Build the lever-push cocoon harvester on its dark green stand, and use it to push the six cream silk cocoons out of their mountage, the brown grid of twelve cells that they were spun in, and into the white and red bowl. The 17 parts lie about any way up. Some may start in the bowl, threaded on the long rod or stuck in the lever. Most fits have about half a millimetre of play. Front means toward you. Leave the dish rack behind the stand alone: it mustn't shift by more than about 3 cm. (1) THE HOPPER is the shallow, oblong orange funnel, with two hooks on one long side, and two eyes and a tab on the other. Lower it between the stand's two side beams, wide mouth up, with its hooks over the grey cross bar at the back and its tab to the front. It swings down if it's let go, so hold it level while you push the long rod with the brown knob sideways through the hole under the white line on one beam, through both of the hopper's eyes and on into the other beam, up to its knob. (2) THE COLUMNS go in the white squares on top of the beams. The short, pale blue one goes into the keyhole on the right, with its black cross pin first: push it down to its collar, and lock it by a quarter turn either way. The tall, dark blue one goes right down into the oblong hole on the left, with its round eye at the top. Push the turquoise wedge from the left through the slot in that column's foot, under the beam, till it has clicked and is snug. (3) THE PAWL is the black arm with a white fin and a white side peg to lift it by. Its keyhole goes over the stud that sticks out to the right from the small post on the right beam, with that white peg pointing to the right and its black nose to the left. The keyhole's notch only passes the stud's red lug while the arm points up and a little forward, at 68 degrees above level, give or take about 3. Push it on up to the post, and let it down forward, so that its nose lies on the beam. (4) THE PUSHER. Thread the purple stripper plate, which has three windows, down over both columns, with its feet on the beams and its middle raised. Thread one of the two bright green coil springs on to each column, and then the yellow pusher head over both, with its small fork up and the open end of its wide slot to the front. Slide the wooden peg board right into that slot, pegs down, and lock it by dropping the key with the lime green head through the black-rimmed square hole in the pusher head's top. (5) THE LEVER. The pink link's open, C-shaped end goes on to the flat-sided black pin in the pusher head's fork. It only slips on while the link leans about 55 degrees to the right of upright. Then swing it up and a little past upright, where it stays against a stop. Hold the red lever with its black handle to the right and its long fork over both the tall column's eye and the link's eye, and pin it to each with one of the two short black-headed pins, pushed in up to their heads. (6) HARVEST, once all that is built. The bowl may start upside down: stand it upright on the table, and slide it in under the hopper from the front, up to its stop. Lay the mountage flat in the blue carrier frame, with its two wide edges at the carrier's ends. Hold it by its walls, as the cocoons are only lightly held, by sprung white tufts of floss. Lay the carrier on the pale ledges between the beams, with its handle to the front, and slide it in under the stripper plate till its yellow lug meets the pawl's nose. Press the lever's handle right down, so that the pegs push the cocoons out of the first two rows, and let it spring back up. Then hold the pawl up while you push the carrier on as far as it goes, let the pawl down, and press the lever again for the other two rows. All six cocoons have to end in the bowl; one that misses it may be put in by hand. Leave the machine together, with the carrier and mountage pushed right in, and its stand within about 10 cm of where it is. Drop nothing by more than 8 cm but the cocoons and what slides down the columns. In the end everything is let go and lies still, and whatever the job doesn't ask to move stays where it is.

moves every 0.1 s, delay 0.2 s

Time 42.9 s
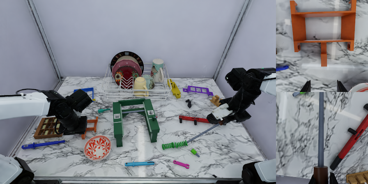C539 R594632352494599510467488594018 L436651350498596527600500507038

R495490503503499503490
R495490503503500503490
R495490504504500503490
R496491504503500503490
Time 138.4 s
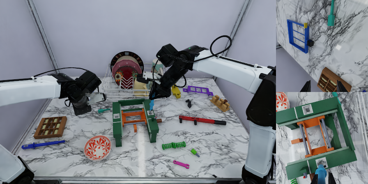C539 R515617372449586506512500599013 L434634374479583552534556425038

R496509503 L456527468475505509500
R497509502 L458526464474505508500
R497509502 L460525461473506506500
R498510501 L463524460473506505500
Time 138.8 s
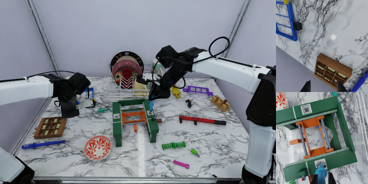C539 R515618373448585507512499599013 L419639368471588537528545415038

R498509501 L465524457472506503500
R498509500 L469523456473506502500
R498507501 L474521457474505501500
R499504501 L480517461477505500500
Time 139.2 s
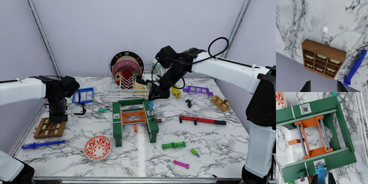C539 R514619373449586507512498599013 L409643361468592523526532409038

L486515465479504499500
L489513467481504498500
R500497500 L491512469482503498500
R500497500 L492511471484503498500
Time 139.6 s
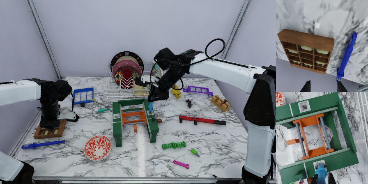C539 R514621373450587507512499599013 L402646355467594512524520405038

R500498500 L493511473485502498500
R500498500 L494511473485502498500
R500498500 L494510474485502497500
R500498500 L495510474485502497500
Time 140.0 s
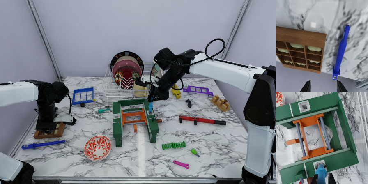C539 R514621373450587507512499599013 L400647352468594507523515404038

R500498500 L496509476486502497500
R500498500 L498508478487502498500
R500498500 L500507480488501498500
R500498500 L500507481489501498500
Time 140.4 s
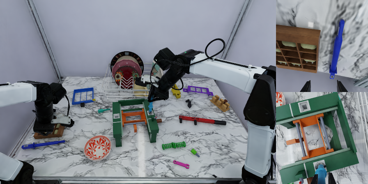C539 R514621373450587507512499599013 L398648349468595503523511403038

R500498500 L500507481489501498500
R500498500 L500507482489501498500
R500498500 L500506484490501498500
R500498500 L501505489493500499500
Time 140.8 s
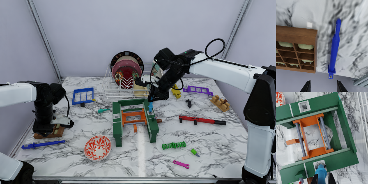C539 R514621373450587507512499599013 L398648348469595501522508403038

R500498500 L501504493495500500500
L500503496
hold
R500498500
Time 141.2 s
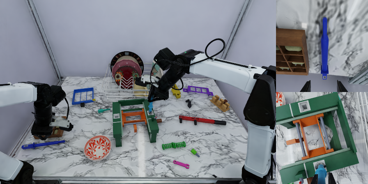C539 R514621373450587507512499599013 L398650345470595495522501402038

hold
R500498500
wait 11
R500500498
R501500496
R501501497
R501502497
R501502497
R501502497
R501502497
R501502497
R500502497
R500502498
R499502499
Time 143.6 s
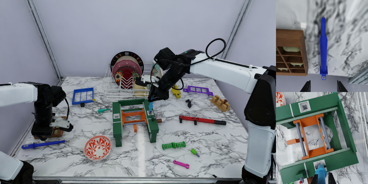C539 R514621373450586507512499599013 L398650344470595494522501402038

hold
hold
hold
hold
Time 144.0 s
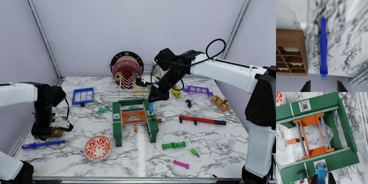C539 R514621373450586507512499599013 L398650344470595494522501402038

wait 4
R500501499
R500503499
R500504500
R500503500
R499502501
R500503502500498500490
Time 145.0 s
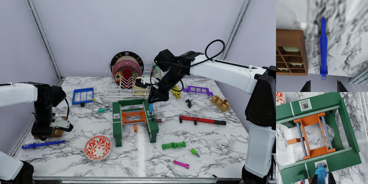C539 R514623372451587506512499599013 L398650344470595494522501402038

R501504502500495499490
R501504502500494499490
R501505502500494499490
R501505501500496499490
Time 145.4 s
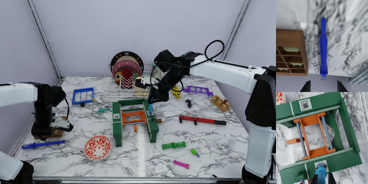C539 R514623372450586506510499599013 L398650344470595494522501402038

R500506501
R500507502499502499490
R500508502499505499490
R500508503499507499490
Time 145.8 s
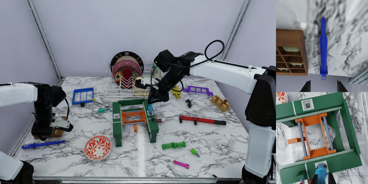C539 R514623372450586506508498600013 L398650344470595494522501402038

R501507503500509499490
R500506502500508499490
R500506502500507499490
R501507503500504498490
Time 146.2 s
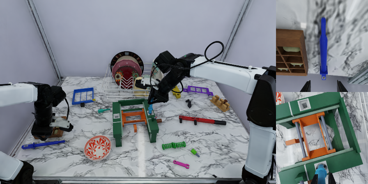C539 R514624372450586508514499599013 L398650344470595494522501402038

R501508503
R501509503500498498490
R501509502500495498490
R501512502500495498490
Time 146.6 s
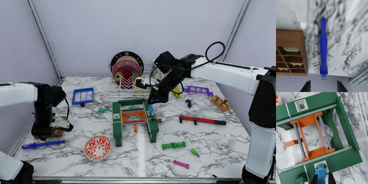C539 R514624372450586510517499599013 L398650344470595494522501402038

R501514502500495498490
R501516502499497498490
R501519503499497498490
R501521503499498498490
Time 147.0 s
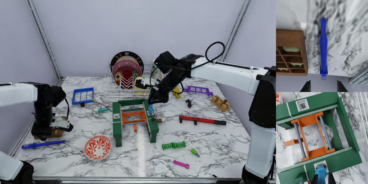C539 R514624372450586509515498599013 L398650344470595494522501402038

R500500500500500500490
hold
hold
hold
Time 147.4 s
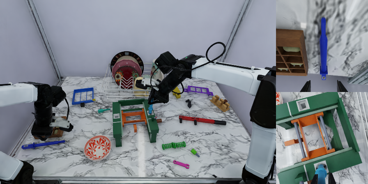C539 R514624372449586510514497599013 L398650344470595494522501402038

R501501502499497499490
R502501503499493498490
R501500503498490497490
R501502503497488497490
R502509502497488496490
R505514500496489496490
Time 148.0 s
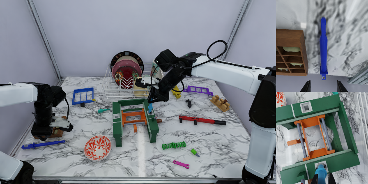C539 R513621372448585508509496599013 L398650344470595494522501402038

R505514500497494497490
R503512501498499498490
R502510503498506498490
R502511504498512499490
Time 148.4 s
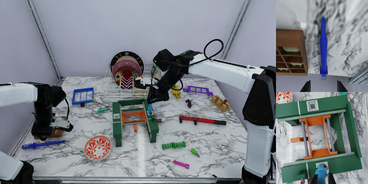C539 R513622371450586503501498600013 L398650344470595494522501402038

R504511506498517499490
R504508506499520499490
R503508505500518498490
R503509505500515497490
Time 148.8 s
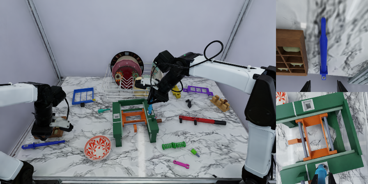C539 R514623372449586507513500599013 L398650344470595494522501402038

R503510505500508497490
R504510506500503497490
R504511505500495497490
R504512504501489497490
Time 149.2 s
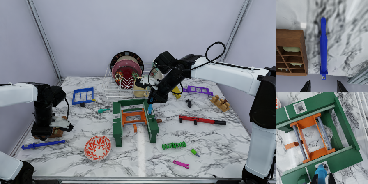C539 R514623372450586511522500598013 L398650344470595494522501402038

R504514504500489497490
R503516503499492497490
R503519504498495497490
R503521504498497497490
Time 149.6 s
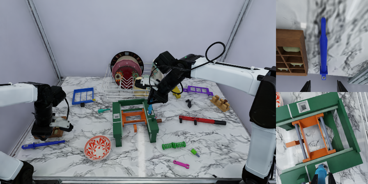C539 R513623371450586510515498599013 L398650344470595494522501402038

R503524505498498497490
R503526505497499497490
R503529505497499497490
R503531505498499497490
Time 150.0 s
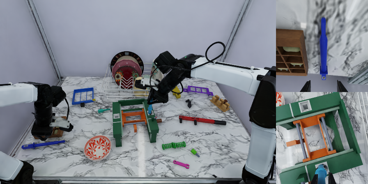C539 R513623371449586509513497599013 L398650344470595494522501402038

R500500500500500500490
hold
hold
hold
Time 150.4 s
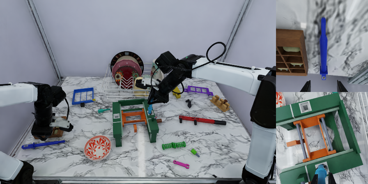C539 R514623371448585509513498599013 L398650344470595494522501402038

R501502502499496498490
R503502503499492497490
R503503504499487496490
R503509503498485494490
R504513501497484494490
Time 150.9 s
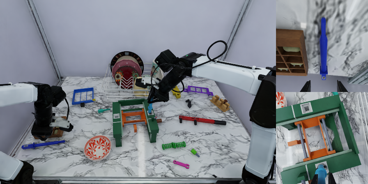C539 R513621372448585508510497599013 L398650344470595494522501402038

R506513500497485496490
R507512499497492497490
R505511499497499498490
R503509501498506499490
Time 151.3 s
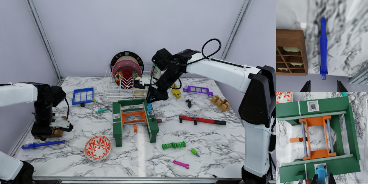C539 R513622372451587501497497600013 L398650344470595494522501402038

R503509502498510500490
R504509504498514500490
R504507504499516500490
R503507505500517499490
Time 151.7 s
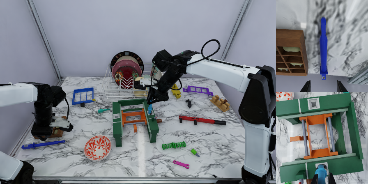C539 R513623371450587501501499600013 L398650344470595494522501402038

R503507505500517498490
R503508505500517498490
R504508505500517498490
R504509505501517498490
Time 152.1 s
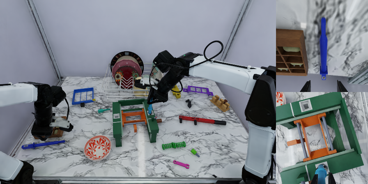C539 R513623372451587508515500599013 L398650344470595494522501402038

R504510505501516498490
R505510505501509498490
R505511506500502498490
R505511505500495498490
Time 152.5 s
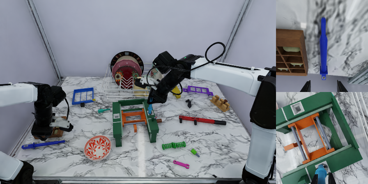C539 R513623372452586514527500596013 L398650344470595494522501402038

R505511504500490497490
R504512503500487497490
R503512503499485498490
R503514503499489498490
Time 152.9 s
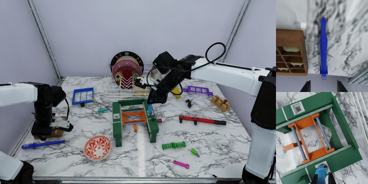C539 R513623372451586513524498597013 L398650344470595494522501402038

R504517503498492498490
R504519504498496498490
R504522504498497498490
R504524504498498498490
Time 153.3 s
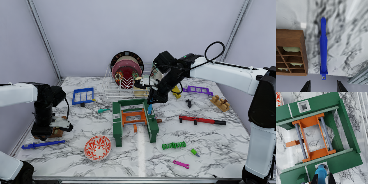C539 R513623371450586509514498599013 L398650344470595494522501402038

R504527504498499497490
R504529504498499497490
R500500500500500500490
R500500500
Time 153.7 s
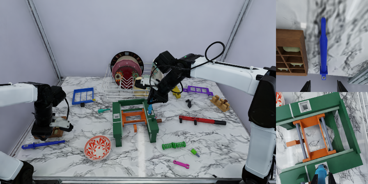C539 R513623372449586509513498599013 L398650344470595494522501402038

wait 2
R502501502500496499490
R503502503499493498490
R503502503499489498490
R503505503498487497490
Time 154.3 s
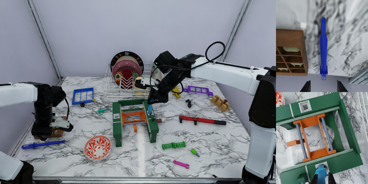C539 R514623371449586508512498599013 L398650344470595494522501402038

R504510501497485496490
R506511501497485496490
R506511500497484497490
R506510499498483498490
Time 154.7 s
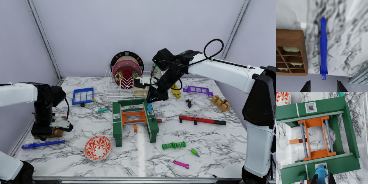C539 R513622372450587502499497600013 L398650344470595494522501402038

R504510499498491499490
R503510499497500499490
R503510500497509500490
R503510502497514500490
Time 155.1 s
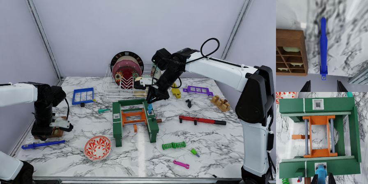C539 R513622371451587498490497599013 L398650344470595494522501402038

R504507504499519500490
R504507505499521500490
R503507505500522499490
R503507505500522499490
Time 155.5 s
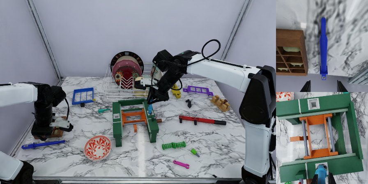C539 R513623371450587501501499600013 L398650344470595494522501402038

R503508505500522498490
R503508506500522499490
R503509506500522499490
R504509506500521499490
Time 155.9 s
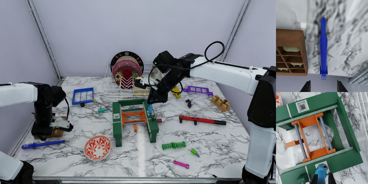C539 R513623372451587510519499598013 L398650344470595494522501402038

R504510506500511498490
R505511506500502498490
R505511505500493498490
R504511504500487498490
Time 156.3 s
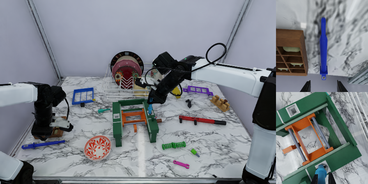C539 R513623372453586517533500594013 L398650344470595494522501402038

R503512502500482498490
R503512502499480498490
R503514502499485498490
R504517502499490498490
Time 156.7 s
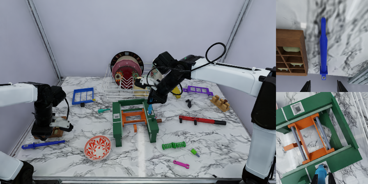C539 R513623372451586513523498597013 L398650344470595494522501402038

R504519503499494497490
R504522503498497497490
R504524504498498497490
R504527504497499497490
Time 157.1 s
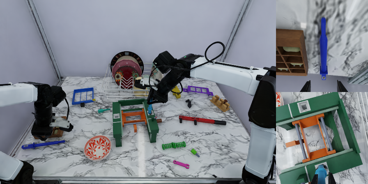C539 R513623371450586509514497599013 L398650344470595494522501402038

R504529504497499497490
R504531504497499497490
R500500500500500500490
R500500500
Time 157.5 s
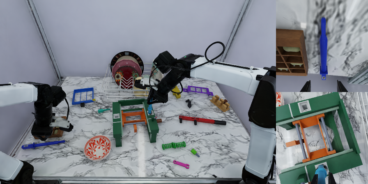C539 R513623372449586509514498599013 L398650344470595494522501402038

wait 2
R502502502500496499490
R503502503500493498490
R503502503499489497490
R503505503499486497490
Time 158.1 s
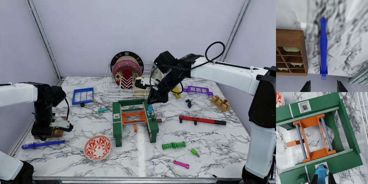C539 R513623372449586509513498599013 L398650344470595494522501402038

R504509501497485497490
R506512500496485496490
R506510500497484497490
R505509500497483498490
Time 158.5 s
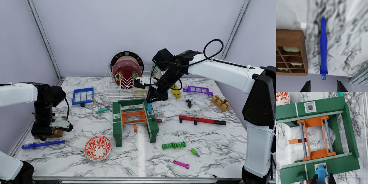C539 R513622372450587504501496600013 L398650344470595494522501402038

R505510498497491499490
R503510498497500500490
R503510499497509500490
R503509500497514500490
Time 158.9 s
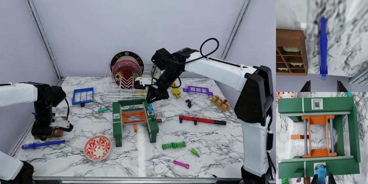C539 R513623372452588498490497599013 L398650344470595494522501402038

R504506503498518500490
R504506503499520500490
R503506504499522499490
R503506504500522500490
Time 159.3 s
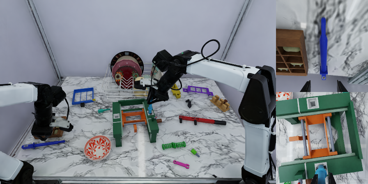C539 R513624372451587501501499600013 L398650344470595494522501402038

R503506504499523499490
R503507504500523500490
R503507504499522499490
R502507504500521500490
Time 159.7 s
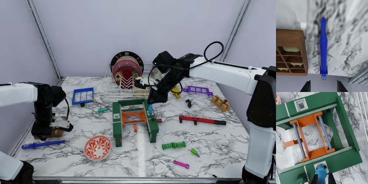C539 R514624372452587511520499598013 L398650344470595494522501402038

R502507504499511500490
R503508504499503500490
R502508503499494500490
R502509502499489500490
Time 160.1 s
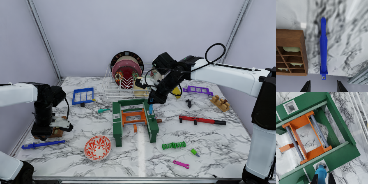C539 R514624373454587518532497595013 L398650344470595494522501402038

R501509501499484500490
R500509500498479500490
R500512500498483499490
R501514501498488499490
